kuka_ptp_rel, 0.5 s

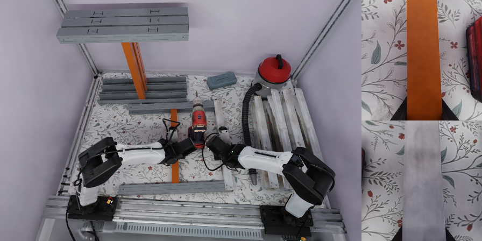R joints 53 104 53 -19 28 41, 280 -158 24, 56 -4 -82, 9 -99 11, 33. L joints -61 116 72 -30 -26 -62, 267 70 24, 52 -1 -86, 7 -100 5, 31. Camera -99 15 955, 49 3 -87, 5 -100 -1

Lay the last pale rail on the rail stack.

R: PTP_REL {A1 0.78, A2 1.23, A3 0.94, A4 -2.03, A5 2.76, A6 -0.07}
R: GRIP(9.6)
L: PTP_REL {A1 -0.04, A2 0.10, A3 0.03, A4 0.31, A5 -0.04, A6 0.16}
L: GRIP(8.9)
